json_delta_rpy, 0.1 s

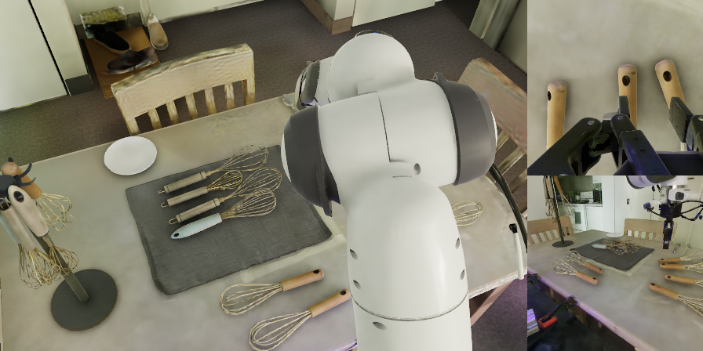R 593 -279 110, 1 -3 -100, 96 29 0, 41. Camera -28 204 958, 59 -24 -77, -37 -93 0

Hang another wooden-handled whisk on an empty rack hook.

{"arm": {"position": {"x": -1.3, "y": -5.1, "z": -0.5}}}
